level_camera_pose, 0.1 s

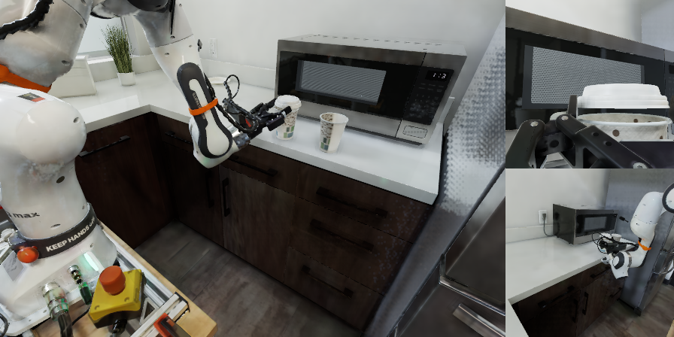R 111 279 836, 81 -45 39, 43 -1 -90, 85. Camera 405, 1 55 84, 100 -2 0
R528570459581455539543499410085

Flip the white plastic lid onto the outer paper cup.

R528568459582458539543500410070
